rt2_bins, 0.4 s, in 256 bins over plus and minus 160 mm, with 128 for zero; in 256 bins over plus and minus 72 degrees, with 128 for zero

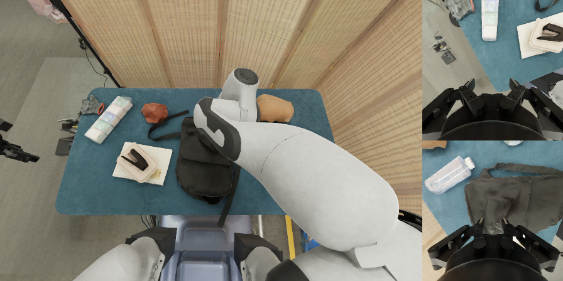R 549 -15 164, 1 21 -98, -100 9 1, 44. L 341 656 250, 0 0 -100, -36 -93 0, 85. Camera 224 -11 835, 36 2 -93, 8 -100 1

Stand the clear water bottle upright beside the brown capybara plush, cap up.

0 151 76 124 141 136 75 122 128 128 128 128 128 128 0
